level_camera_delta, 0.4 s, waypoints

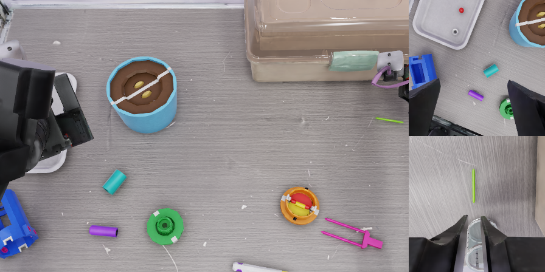R 392 784 426, -37 92 12, 21 -4 98, 18. L -269 598 287, -26 73 63, 93 1 38, 90. Camera 856, -3 90 42, 100 4 0

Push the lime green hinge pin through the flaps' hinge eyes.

R500515500497501497499 L500500500500500500500
